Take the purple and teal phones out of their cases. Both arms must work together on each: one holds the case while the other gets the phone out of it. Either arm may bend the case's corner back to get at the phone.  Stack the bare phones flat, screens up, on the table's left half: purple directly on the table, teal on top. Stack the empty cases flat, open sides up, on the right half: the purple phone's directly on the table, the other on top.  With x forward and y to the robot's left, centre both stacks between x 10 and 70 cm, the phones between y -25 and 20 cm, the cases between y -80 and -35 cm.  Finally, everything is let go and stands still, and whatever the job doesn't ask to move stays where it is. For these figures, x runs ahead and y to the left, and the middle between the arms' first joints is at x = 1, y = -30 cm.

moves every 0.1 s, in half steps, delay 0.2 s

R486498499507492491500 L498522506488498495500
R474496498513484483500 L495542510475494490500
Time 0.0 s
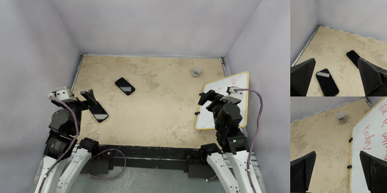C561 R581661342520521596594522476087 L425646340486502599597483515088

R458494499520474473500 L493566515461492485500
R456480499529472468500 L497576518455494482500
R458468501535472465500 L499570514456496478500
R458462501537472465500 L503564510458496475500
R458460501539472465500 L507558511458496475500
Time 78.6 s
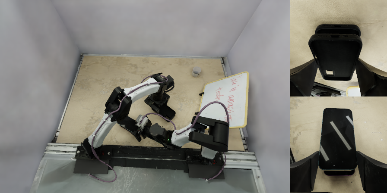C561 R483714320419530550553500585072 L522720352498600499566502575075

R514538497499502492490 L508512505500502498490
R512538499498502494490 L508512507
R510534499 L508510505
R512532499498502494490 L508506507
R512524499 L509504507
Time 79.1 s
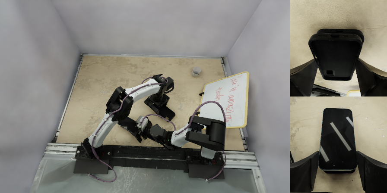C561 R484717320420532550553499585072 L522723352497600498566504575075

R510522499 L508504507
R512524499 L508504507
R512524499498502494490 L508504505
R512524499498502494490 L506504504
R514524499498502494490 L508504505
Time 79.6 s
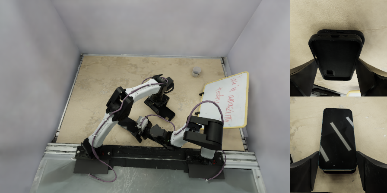C561 R484718320419531550553500585072 L522723352497600498566504575075

R512522499498502494490 L506504504
R510514499 L506504504
R502504502 L506504504
R502500502 L506502504
L506502504
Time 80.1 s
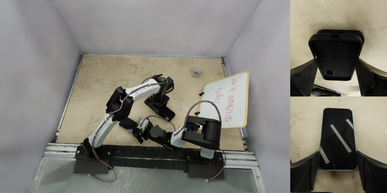C561 R485721319420534550553499585072 L522723352497600497567504574075

L506502504
L506502504
L506502504
L506502504
L506502504
R500498500500500500514 L506502504500500498514
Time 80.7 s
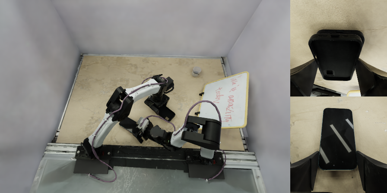C561 R486721320421534551553499584072 L522723352497600497567504574075

R500498500500500500507 L506502504500500498506
R498498500500500500517 L502500502500500500513
R500504498498500498507 L496498498
R502504498498500496507 L494492496498498502505
R504498498 L494486496
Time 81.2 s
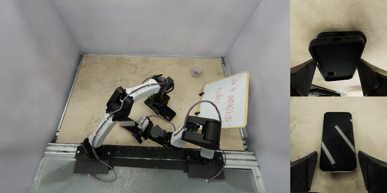C561 R485720320420532551554499584087 L522724352498600498567503574086

R510484495 L494474496500498500500
R515472491 L494460496502498498500
R529452482 L494440496504498494500
R544448475498500494500 L494420496507498492500
R559456469497500488500 L492396497511498487500
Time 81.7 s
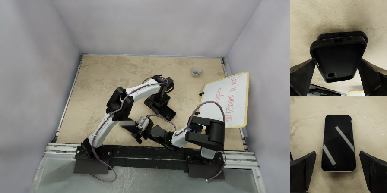C561 R485716319419530551554500584087 L522724352498600498567503574087

R565464469495500486500 L488374501514498481500
R552496478493500481500 L486378499514498481500
R539526487494500477500 L488396499511498485500
R527552492492500475500 L490422497507500489500
R523556492494500477500 L488442495505500492500
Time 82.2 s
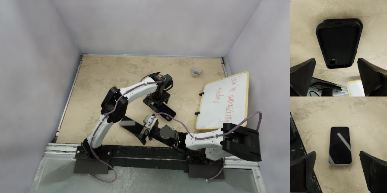C561 R491699315417523551553502585087 L522714352505600503567494574087

R519544493495500482500 L484446495502500494500
R516538495495500484500 L486442495502498494500
R512532497495500486500 L490436497505498492500
R508520499497500492500 L490438497505498492500
R504510500 L490442495504500494500
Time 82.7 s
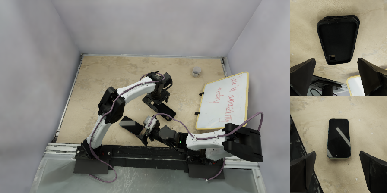C561 R494704314420532551553499585087 L521711352507600505567492574087

L490446495
L490450495
L490452495
L492464495
L494482496
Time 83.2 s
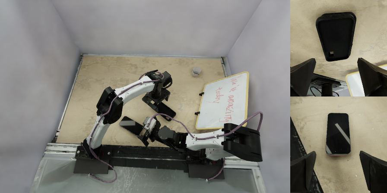C561 R494706314421534550553499585087 L522707353509599507567489573087

hold
L502504500
L504504502
L506504504
L506504504
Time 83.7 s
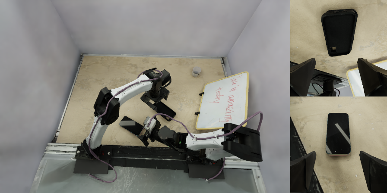C561 R494706314421534550553499585087 L520703351509599507567489573087

R498496500 L504506502
R498496498 L502508500
R498496498 L500512500
R498496498 L500512500
R498496500 L500512500
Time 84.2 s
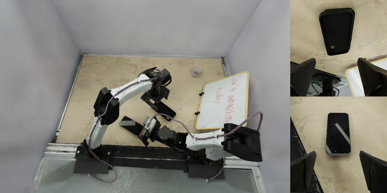C561 R494706314421534550553499585087 L520703352510599508567487573087

R498496500 L500512500
R498496502 L500510500
L500508500
L500504500
hold
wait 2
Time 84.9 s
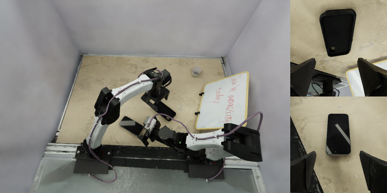C561 R494706314420533551553499585087 L520704352509599507567489573087

hold
hold
hold
hold
hold
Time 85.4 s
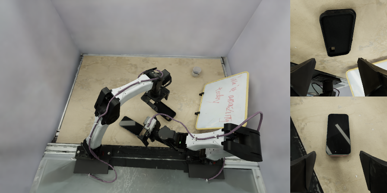C561 R494706314420533551553499585087 L520704352509599507567488573087

done
